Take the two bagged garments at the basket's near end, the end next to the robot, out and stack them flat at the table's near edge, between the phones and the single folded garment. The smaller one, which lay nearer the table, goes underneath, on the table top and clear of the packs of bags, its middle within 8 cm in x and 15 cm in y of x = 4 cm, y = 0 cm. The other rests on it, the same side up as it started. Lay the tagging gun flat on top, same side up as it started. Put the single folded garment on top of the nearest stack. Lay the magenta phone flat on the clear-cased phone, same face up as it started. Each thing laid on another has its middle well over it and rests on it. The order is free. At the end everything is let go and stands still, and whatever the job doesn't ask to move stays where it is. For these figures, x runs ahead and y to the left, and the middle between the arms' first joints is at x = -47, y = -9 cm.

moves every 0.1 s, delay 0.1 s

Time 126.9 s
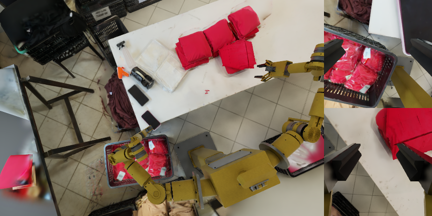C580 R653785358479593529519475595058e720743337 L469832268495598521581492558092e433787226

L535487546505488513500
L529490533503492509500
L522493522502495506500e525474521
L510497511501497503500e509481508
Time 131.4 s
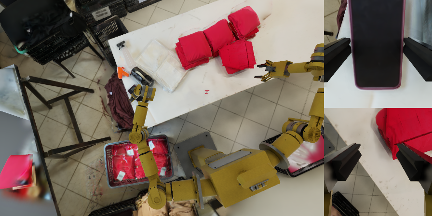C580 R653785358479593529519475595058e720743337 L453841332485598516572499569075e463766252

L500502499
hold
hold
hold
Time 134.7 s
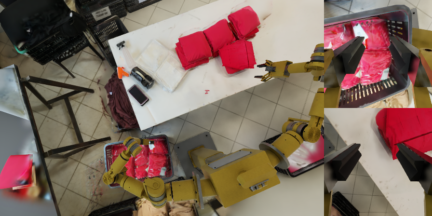C580 R653785358479593529519475595058e720743337 L476877241525597498597475499039e420801187

L490567475500498513500e511525479
L492566475500499512500e515530480
L496565475500499510500
L497550479499499508500
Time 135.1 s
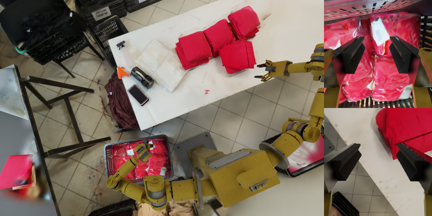C580 R653785358479593529519475595058e720743337 L470905234505600502600495503039e424810180

L498535482498500506500
L500517493
L501506495e504506496
Le503504496
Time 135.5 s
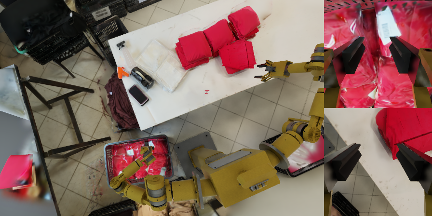C580 R653785358479593529519475595058e720743337 L469913230500600501600500503039e427814177

L501502499
hold
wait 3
L502510499
L504521497
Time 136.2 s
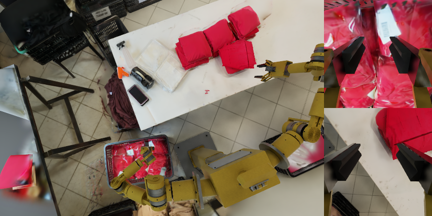C580 R653785358479593529519475595058e720743337 L469915230499600501600500503039e428816176

L505526495
L505528494499499500500
L503522496e510512493
L502517497e508510493
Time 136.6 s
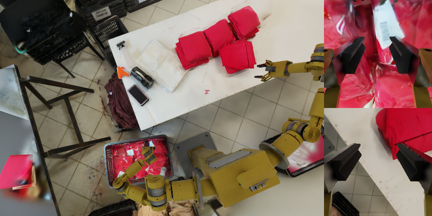C580 R653785358479593529519475595058e720743337 L471926228499600500600501503039e431819175

L503515498
L501514499
L500508499500500499460
L500502499500500500460
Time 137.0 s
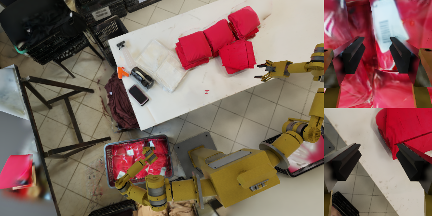C580 R653785358479593529519475595058e720743337 L472931229501600501600499504026e433822174

L499500499500500501474
L501500500500500500483
L500500500500500500483
L499500500500500500483
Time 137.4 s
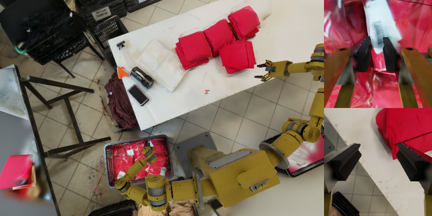C580 R653785358479593529519475595058e720743337 L471931228500600501600500503017e433822174

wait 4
L500498500
L500497500
L500497500
L500497500
L500498500
hold
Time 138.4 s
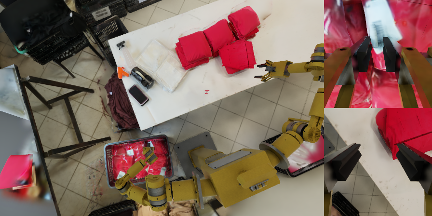C580 R653785358479593529519475595058e720743337 L472930228500600500600500503017e433822174

hold
hold
hold
hold
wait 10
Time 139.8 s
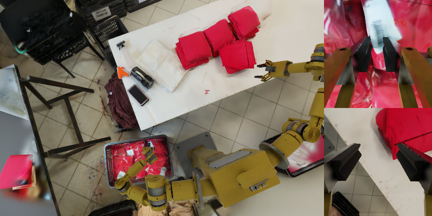C580 R653785358479593529519475595058e720743337 L472930228500600500600500503015e433822174

L500500500500500500485
L500500500500500500492
L500500500500500500492
L501500500500500500492
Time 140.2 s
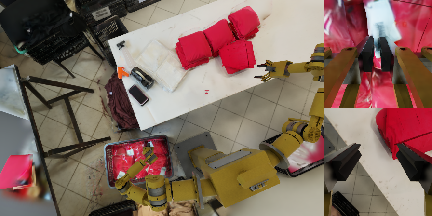C580 R653785358479593529519475595058e720743337 L472930228500600500600500504009e433822174

hold
hold
hold
hold
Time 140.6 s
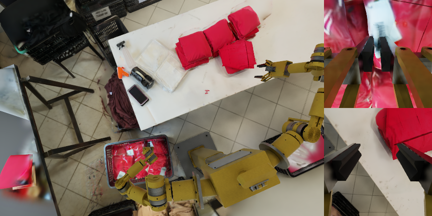C580 R653785358479593529519475595058e720743337 L472930228500600500600500504009e433821174

hold
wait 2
L502487500500500497492
L505475500499500494492
L506457502498500491492
